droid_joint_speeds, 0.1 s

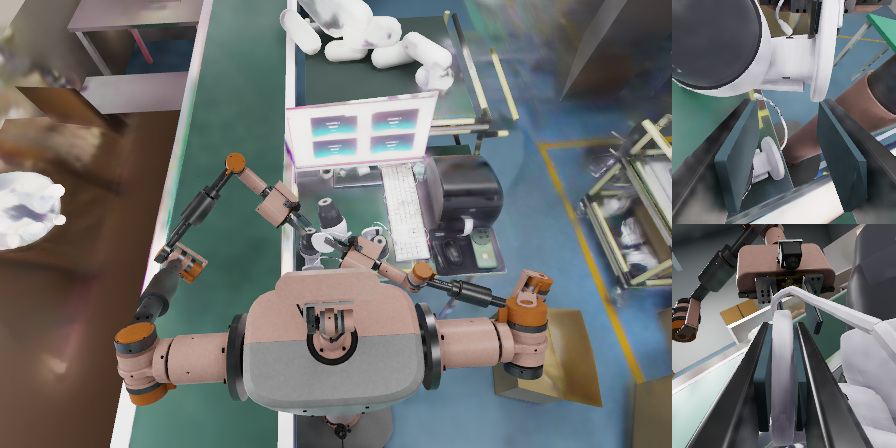R joints 133 -60 -160 -114 -29 15 101, 389 3 263, 52 85 10, 80 -45 -40, 8. L joints -139 -81 135 -74 -94 94 50, 447 81 250, -47 -67 -56, -88 33 34, 31. Camera -160 -15 1309, 50 0 -87, -5 -100 -3

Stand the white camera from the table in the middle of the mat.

[0.00, 0.00, 0.00, 0.00, 0.00, 0.00, 0.00, 1.00, -0.01, -0.12, -0.10, 0.18, -0.27, 0.19, 0.08, 0.60]
